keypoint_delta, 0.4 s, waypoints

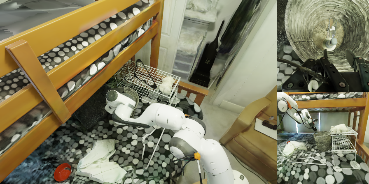R -151 921 691, 0 89 46, 99 -5 10, 44. Camera 1213, 0 74 67, 100 0 0

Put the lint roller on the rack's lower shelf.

R507579566497514456488522452
